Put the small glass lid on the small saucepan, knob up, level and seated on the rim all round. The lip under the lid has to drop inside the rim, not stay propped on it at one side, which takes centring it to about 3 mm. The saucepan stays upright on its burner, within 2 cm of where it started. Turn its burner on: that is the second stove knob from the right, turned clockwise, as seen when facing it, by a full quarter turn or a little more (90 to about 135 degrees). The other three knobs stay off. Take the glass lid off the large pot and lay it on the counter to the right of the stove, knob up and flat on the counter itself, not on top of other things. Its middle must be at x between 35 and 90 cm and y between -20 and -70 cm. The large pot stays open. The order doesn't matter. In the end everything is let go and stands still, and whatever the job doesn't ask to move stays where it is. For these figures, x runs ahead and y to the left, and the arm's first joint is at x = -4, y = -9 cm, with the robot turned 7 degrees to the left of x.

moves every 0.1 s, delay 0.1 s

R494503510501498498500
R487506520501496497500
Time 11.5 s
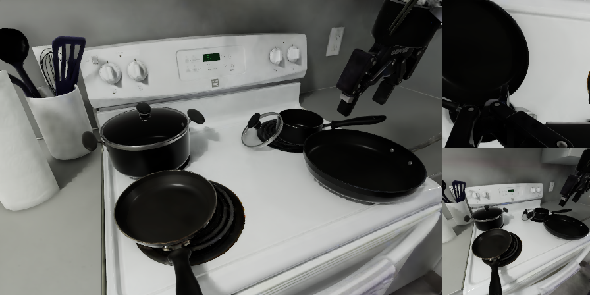C533 R557547349493598517412501453089e654461265

R480510531502495495500
R476512539502493493500
R474514544502493493500
R472514546502492492500
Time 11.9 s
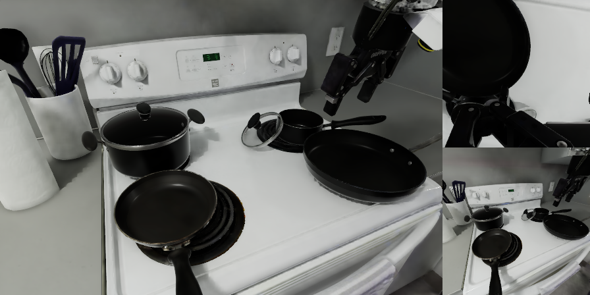C533 R552550357496598519414506449089e648461273

R472513546503492492500
R471513546503492492500
R472512545502492493500
R472512544502492493500
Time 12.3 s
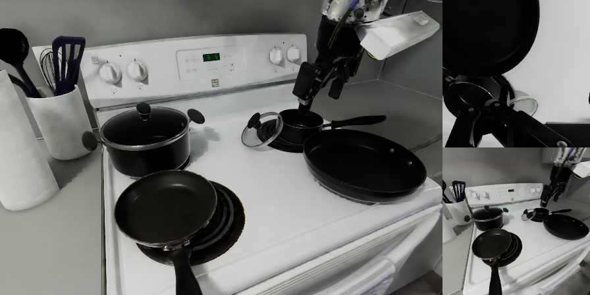C533 R544554369501598522419514443089e639461286

R474512544502492492500
R475512543502492491500
R475512543501492491500
R475512542501492491500
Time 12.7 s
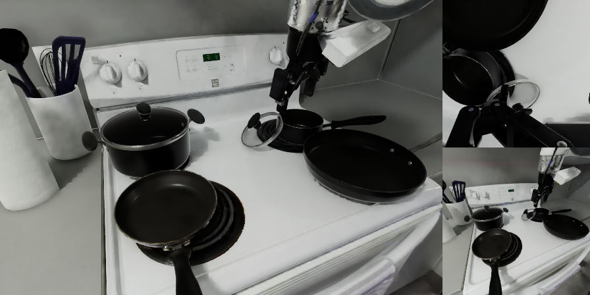C533 R536557381505597525424520438089e630465298

R476512542501492491500
R476512541501493491500
R482508530501495492500
R484507527500495493500
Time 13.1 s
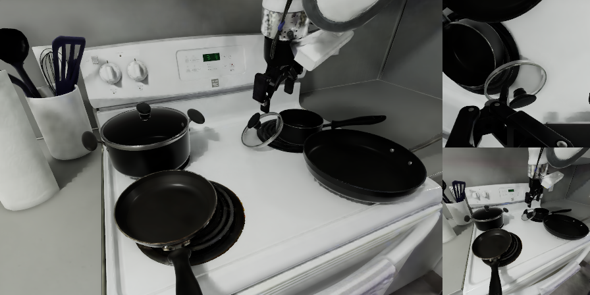C533 R530561392509596528430526434089e623471309

R486506524501495493500
R488505524501495493500
R491504520501496494500
R493504518501497494500
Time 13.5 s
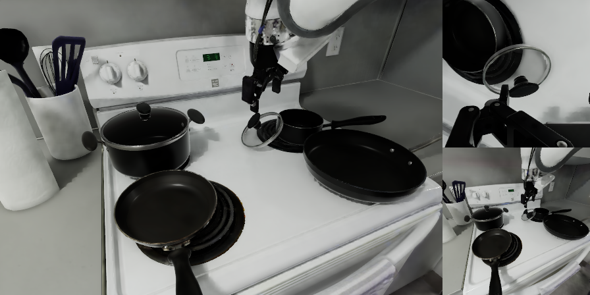C533 R525563398511595529433528431089e618476315

R496503516501497495500
R497502514501497495500
R499502513500498495500
R500502512500498495500
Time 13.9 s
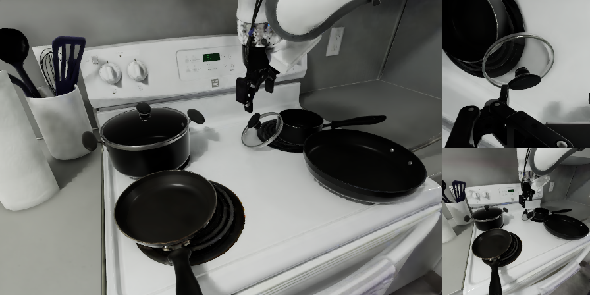C533 R522564402512595530435530430089e615479318

R500502511501498495500
R499502511501498495500
R501502509501498495500
R502501506500498495500
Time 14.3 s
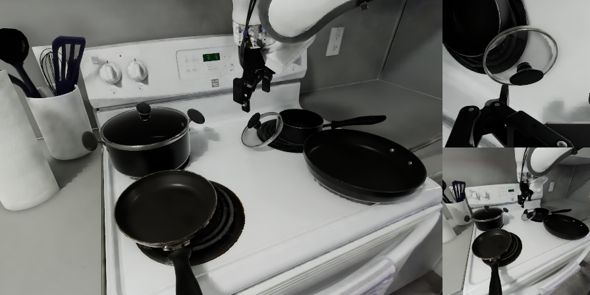C533 R521565404512595530436531429089e613481320

R504500505500499496500
R505499504500499496500
R506499503500499496500
R507499502500499496500
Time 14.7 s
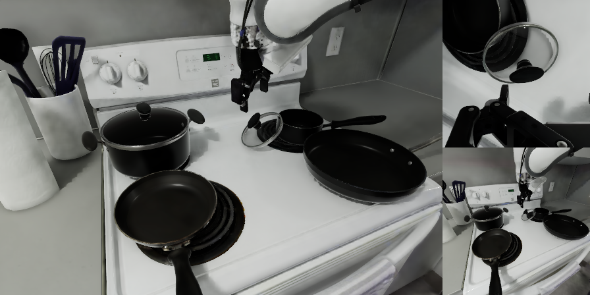C533 R521565405513594530437531429089e612482321

R505499502501499497500
R503500501
hold
hold
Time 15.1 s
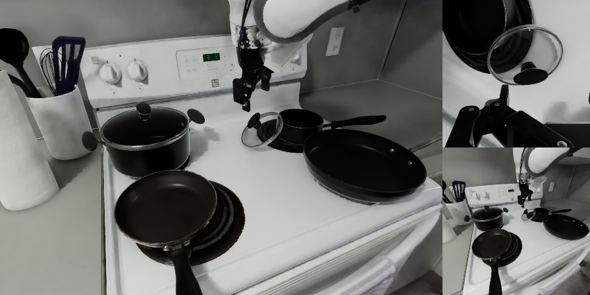C533 R522565405515594531439534429089e611482321

hold
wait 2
R500509507501499498500
R499519513502497495500
R498530520503495493500
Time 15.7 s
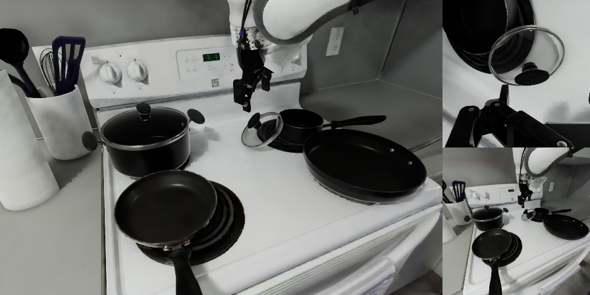C533 R523567407518593533441537428089e610485322

R496536524503495492500
R495528519502496494500
R495525517502497496500
R496520515502497497500
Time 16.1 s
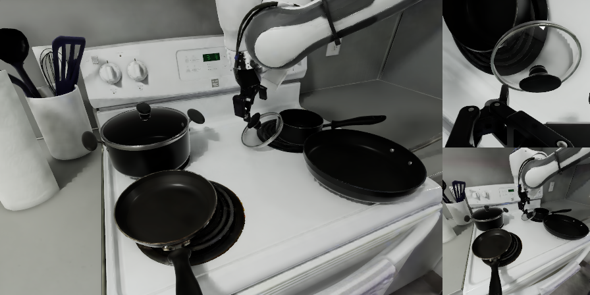C533 R523576412523591535446542427089e607489324

R497518514502498498500
R497515511
R497514510
R497512508
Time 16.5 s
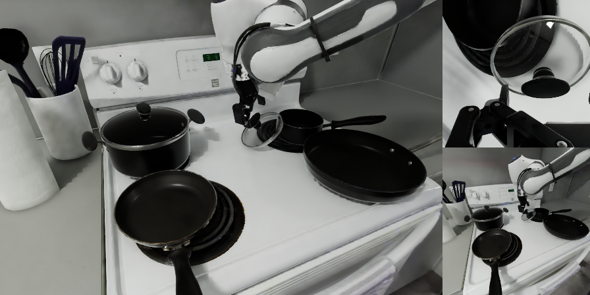C533 R523581415525589537449545427089e604493326

R496511508
R496510507501498502500
R496510507
R496510507
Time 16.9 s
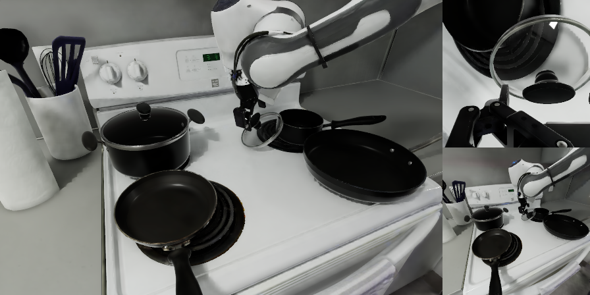C533 R524584417526589537449545427089e604494327

R496511506
R496508505
R495506504
R495503503
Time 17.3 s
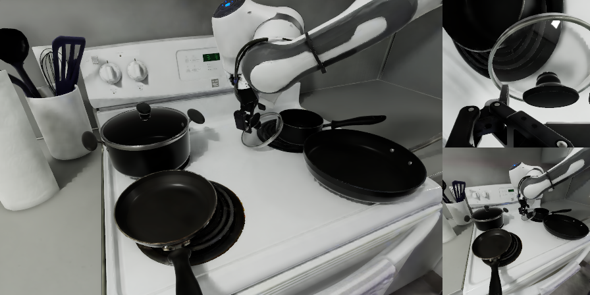C533 R525586418526589537450546427089e604495328

R495502503
R495502502
R495502502
R496502502
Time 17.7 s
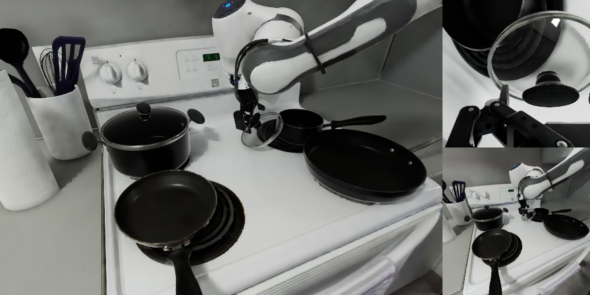C533 R524586418525589538450545426089e603495328

R499502501
hold
hold
hold
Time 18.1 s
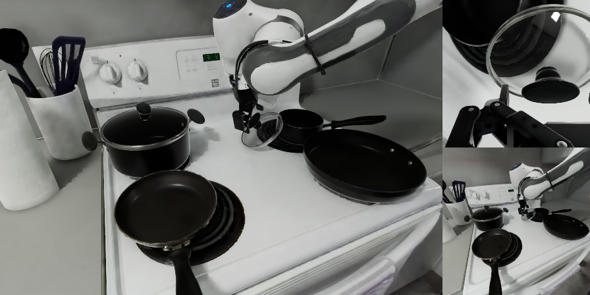C533 R523586419524589538449545426089e604495328

R501500498
R501500498
R501500498
R500500498
R500499498
R500499498
R500499499
R500498499500500500460
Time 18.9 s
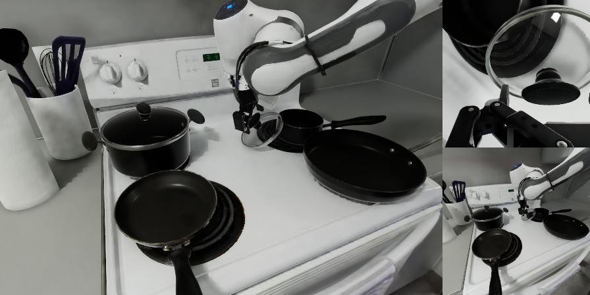C533 R523587418524589538449545426089e604495328

R500498499500500500460
R501498499500500500460
R501498499500500500460
R501498500500500500460
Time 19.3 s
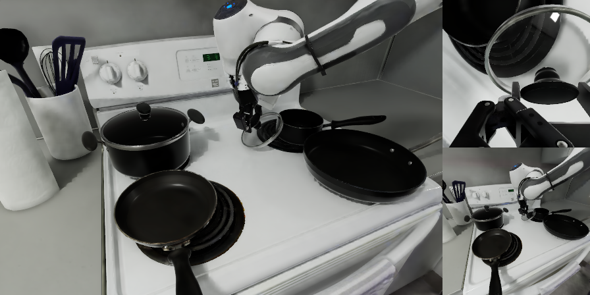C533 R523587418523589538449545426061e604495328

R501498499500500499460
R501498500500500499460
R501498500500500499460
R501488500500500503490
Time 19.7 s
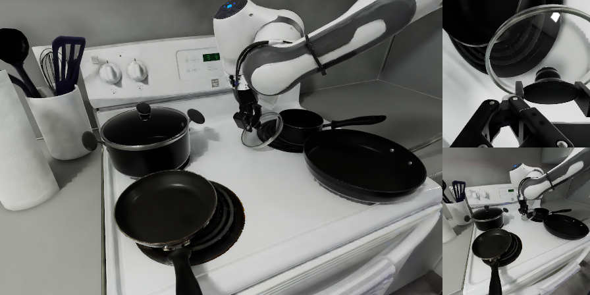C533 R523587418523589538449545426061e605494328

R500477500500500507490
R505468501501500514490
R511463500501501519490
R521467499500501523490
R529472497500502524490
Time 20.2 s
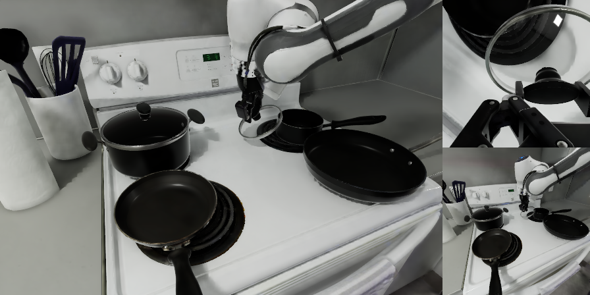C533 R523578421508591540444538426061e612487326

R534477496500502525490
R536480495500501525490
R538481495500501524490
R539480496501501523490
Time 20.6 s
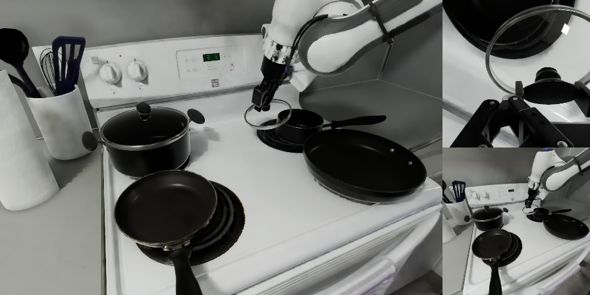C533 R532572422486590541436523427061e624476322

R542483499501501520490
R542486501501501516490
R531489501501501511490
R527490502501501508490
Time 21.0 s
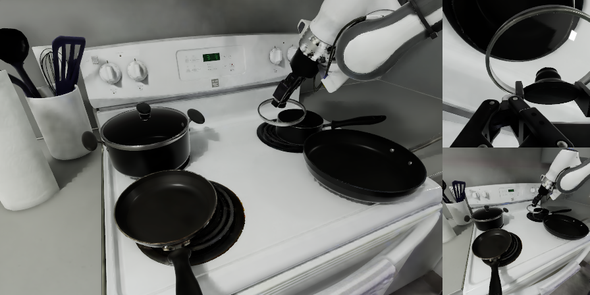C533 R544571422471586542433513427061e633471317

R521491503501500507490
R519490505501500506490
R516490507502501505490
R513490508502501505490
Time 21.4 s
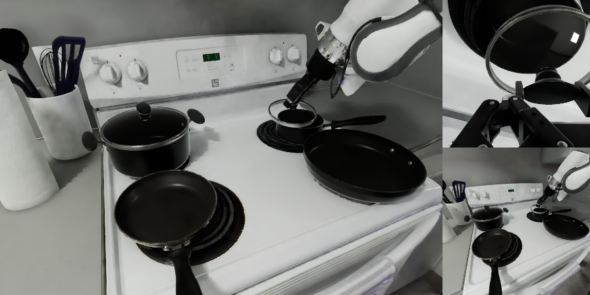C533 R551571422467585542433510427061e636469314

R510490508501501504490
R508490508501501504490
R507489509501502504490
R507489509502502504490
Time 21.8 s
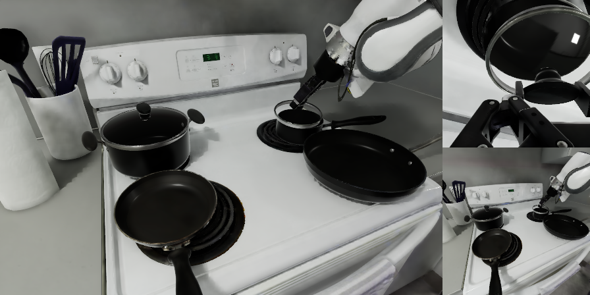C533 R555572422466585541433509426061e638468314

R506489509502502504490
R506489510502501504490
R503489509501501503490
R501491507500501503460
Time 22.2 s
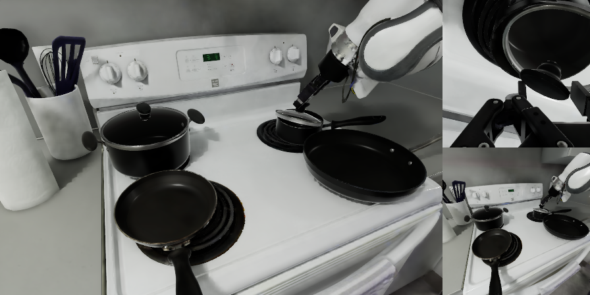C533 R557572423465584542433509426046e639468313

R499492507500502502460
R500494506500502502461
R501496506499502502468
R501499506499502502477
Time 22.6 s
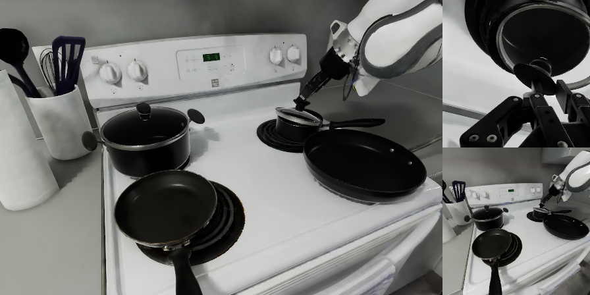C533 R557570423464582544433510427014e639467312

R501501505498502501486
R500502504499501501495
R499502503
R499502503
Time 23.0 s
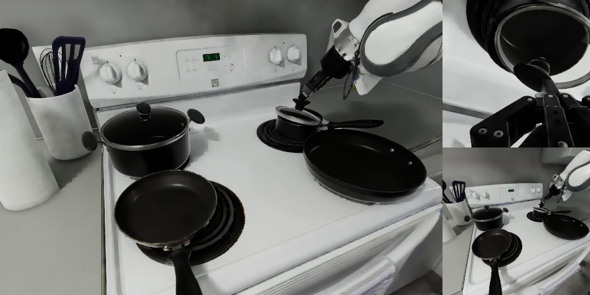C533 R557569424464582544431508428000e639467312

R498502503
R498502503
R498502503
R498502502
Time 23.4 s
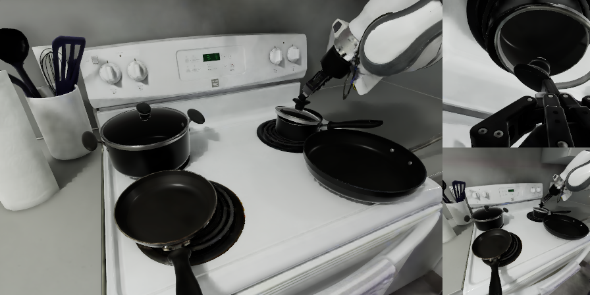C533 R557569424464582544431508428000e639467312

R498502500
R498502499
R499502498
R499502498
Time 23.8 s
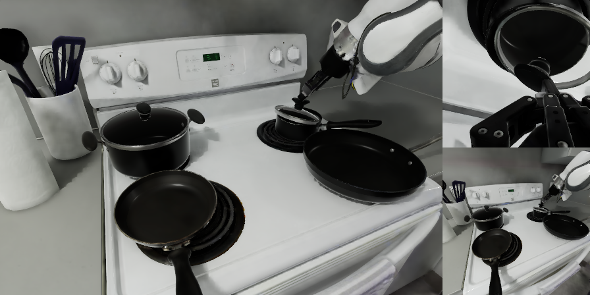C533 R557569425464582544431508428000e639468313

R499502498
R499502498
R499502498
R499502498
R499502498
R500496499
R501490499
R502485499495504501500
R504481500492509502500
R503481500494508502500
R502481501497507502500
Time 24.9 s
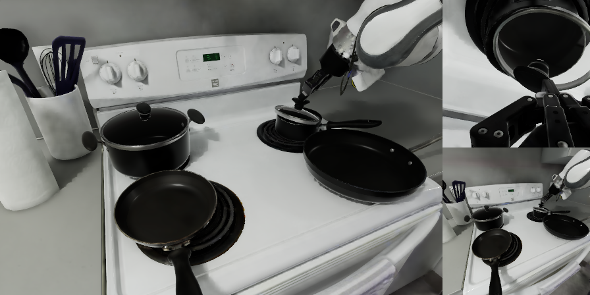C533 R557569425465585539429503430000e639468313

R503482501500505501500
R503483500501504501500
R503483500501503501500
R503483500501503501500
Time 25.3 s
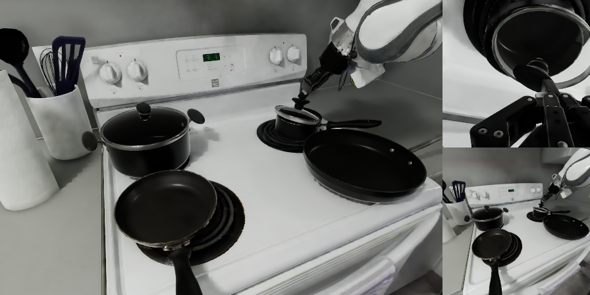C533 R557568425465585539428502431000e639467312

R503485500501503500500
R503489499
R502494498
R502499499
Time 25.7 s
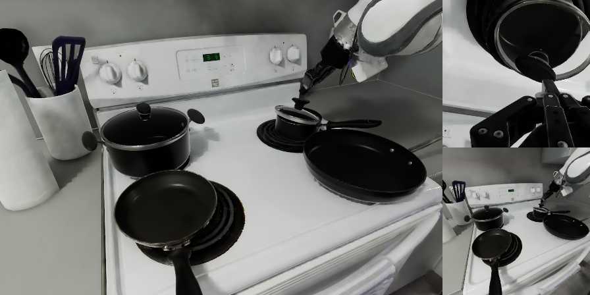C533 R558564425465585540426502433000e639467311

R502503499
R502504499
R501504499
R500502500
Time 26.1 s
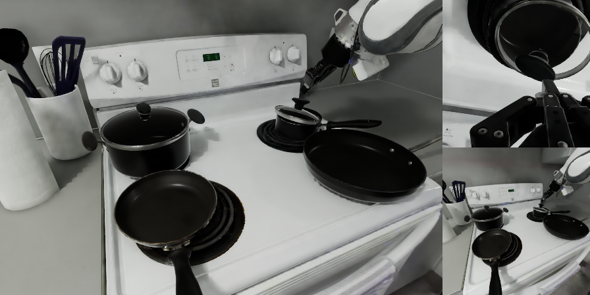C533 R558564424466585540426502433000e639466310

hold
hold
hold
R500501502497505502540
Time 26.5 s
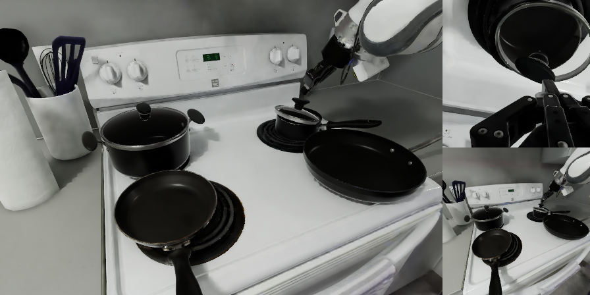C533 R558565424466585540426502433000e639466310

R501502502494510504540
R502504503491515505540
R503504504488518505540
R502504506487519505540
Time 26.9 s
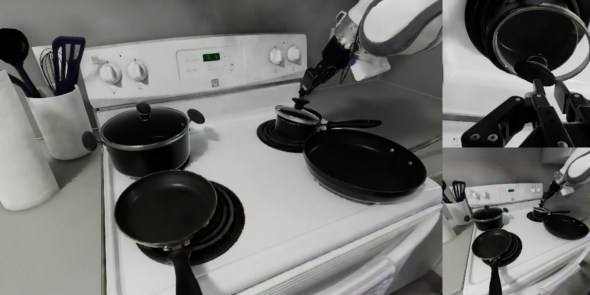C533 R560566424468587538416493445033e639466310

R500503507487519505540
R498504507487519506540
R497505507486520506540
R494511509487518506534
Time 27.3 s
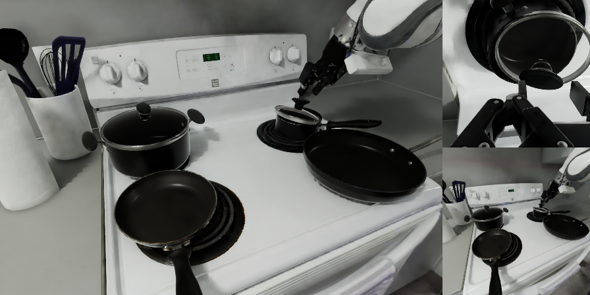C533 R561566424470589534409484463063e639467311

R492516511488516505526
R491516510491511504518
R490517510494506503509
R490515510497503502500
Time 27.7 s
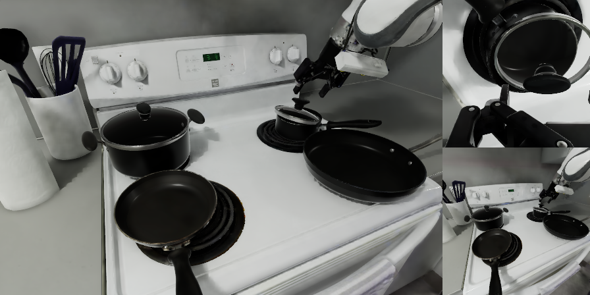C533 R561570426471591530405477477089e639468314

R490514509
R490512509
R490511509
R490511510
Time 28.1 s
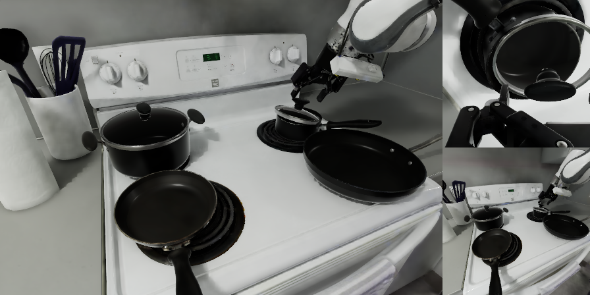C533 R560573426471591529405477479089e638470317

R490511510
R491509510
R491506509
R492504509
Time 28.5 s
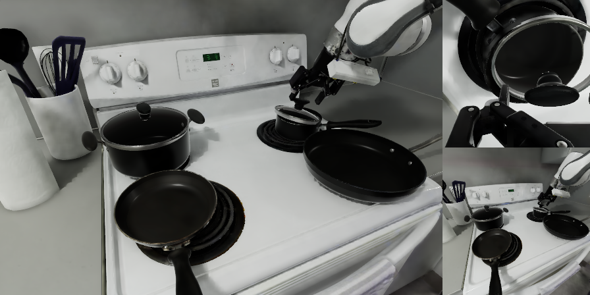C533 R559575427471592528405477479089e638471319

R493503508
R493503508
R493503507
R494503506
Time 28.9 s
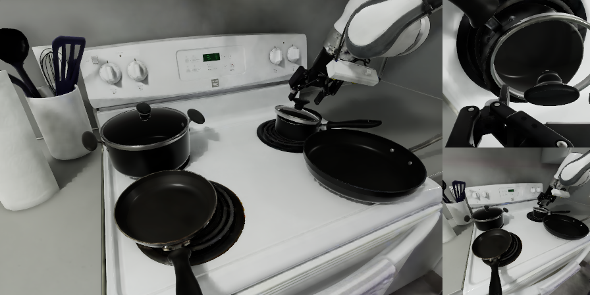C533 R559575428471591529405476479089e637471320

R495502504
R498501503
hold
hold
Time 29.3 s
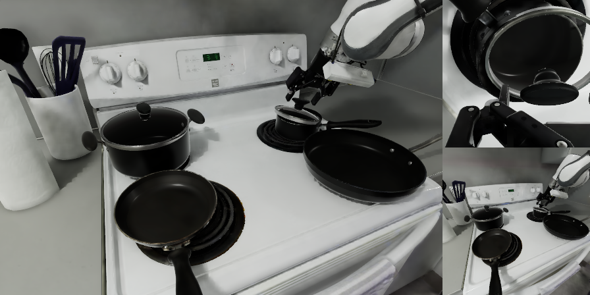C533 R557576429470591529405476479089e637472321

hold
hold
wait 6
R501500498499500499460
R501499498499500499460
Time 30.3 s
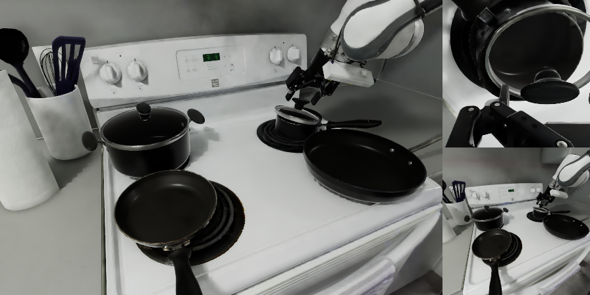C533 R557576429470591529405476479086e637472321

R501499498499500499460
R501499498499500499460
R501499498499500500460
R501499498499500500460
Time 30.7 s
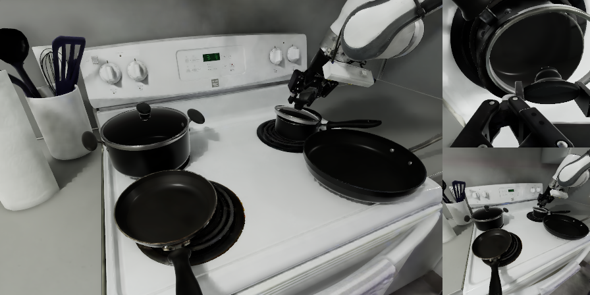C533 R558576429470591529405476479061e637472321

R501499498499500500460
R501499498499500500460
R501493499504497497490
R500487500509494494490
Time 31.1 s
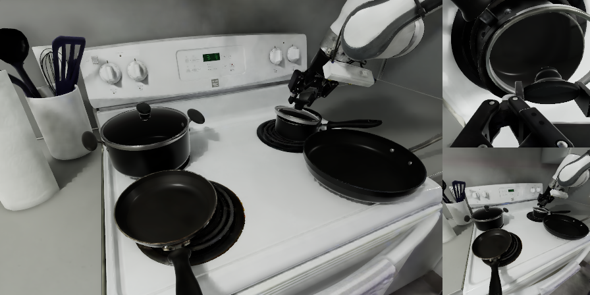C533 R558576429471591529405477478061e637472320

R501486500514491491490
R501487500517490490490
R501490500519490491490
R500492500519490491490
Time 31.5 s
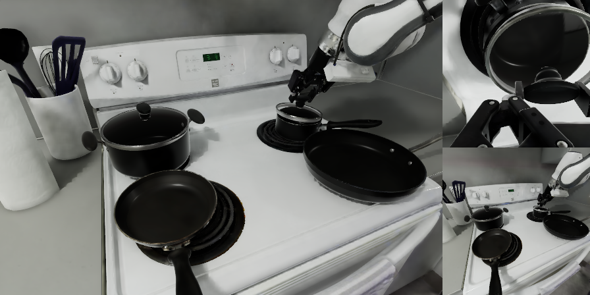C533 R558573429478590538406491466061e635471318

R500493499519490492490
R499493499518489493490
R497493498513492497490
R496494496507495500490
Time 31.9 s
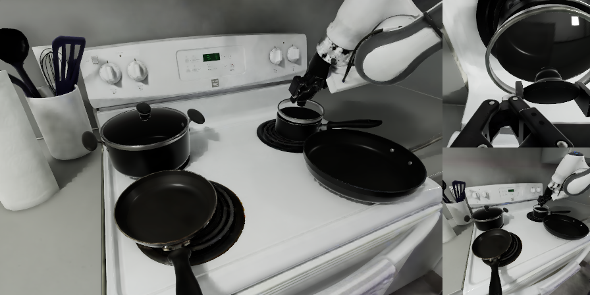C533 R559573430483585550410508458061e634470316

R496494496504497502490
R495494497503497502490
R495495497503498502490
R495496497502498502490
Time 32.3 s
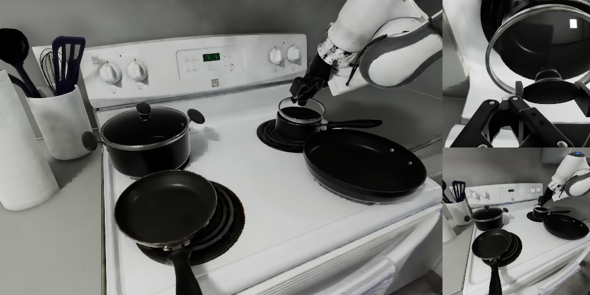C533 R559572430483584552410509457061e634470315

R496498497502498502490
R497498497
R499499499
hold
